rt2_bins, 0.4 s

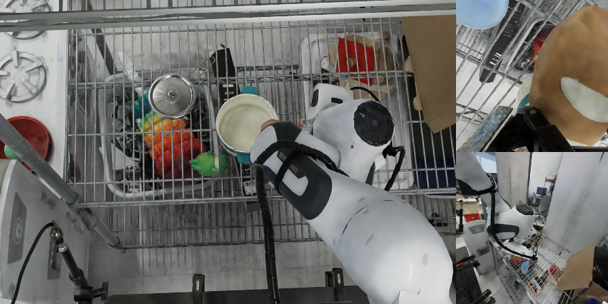R 592 -20 116, 15 28 -95, -62 78 14, 50. Camera 218 92 1430, 27 0 -96, 0 -100 0

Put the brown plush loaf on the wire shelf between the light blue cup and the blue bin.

0 129 84 128 129 128 105 224
